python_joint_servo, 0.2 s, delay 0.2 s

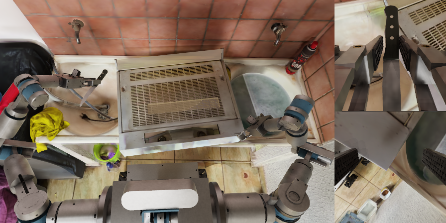R joints 158 -44 -102 -118 87 141 13, 341 -400 172, 28 4 -96, 62 -77 15, 92. L joints -141 -49 126 -112 -62 85 -27, 586 313 235, 47 -39 -79, -43 -89 18, 25. Camera 33 -8 1133, 39 -3 -92, -4 -100 1
right.servo_j([2.760, -0.767, -1.788, -2.057, 1.511, 2.461, 0.232])
right.gripper.move(0.092)
left.servo_j([-2.458, -0.860, 2.198, -1.958, -1.085, 1.491, -0.475])
left.gripper.move(0.025)

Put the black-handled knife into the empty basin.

right.servo_j([2.756, -0.755, -1.782, -2.058, 1.513, 2.460, 0.224])
left.servo_j([-2.439, -0.884, 2.250, -1.911, -1.010, 1.455, -0.571])
left.gripper.move(0.000)
